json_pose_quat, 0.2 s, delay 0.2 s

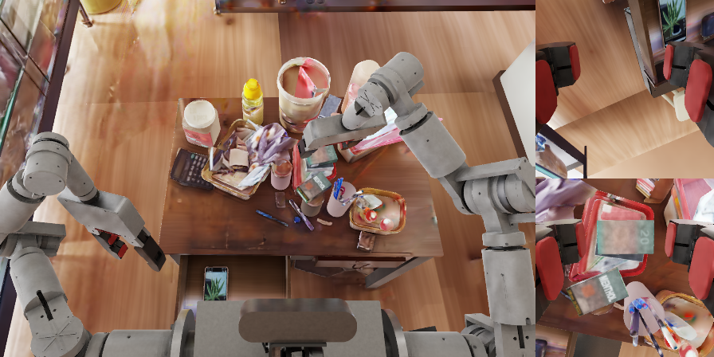R 564 -133 210, 29 4 -96, 22 -98 3, 106. L 249 393 136, -27 -14 -95, -34 -91 23, 106. Camera 14 46 1226, 40 -1 -92, 0 -100 1
{"right": {"position": [0.564, -0.133, 0.210], "rotation": [0.003, -0.983, -0.112, -0.149], "gripper": 0.106}, "left": {"position": [0.249, 0.393, 0.136], "rotation": [0.096, 0.971, -0.186, -0.119], "gripper": 0.106}}

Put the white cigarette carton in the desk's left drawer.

{"right": {"position": [0.571, -0.128, 0.170], "rotation": [0.010, -0.985, -0.117, -0.124]}}
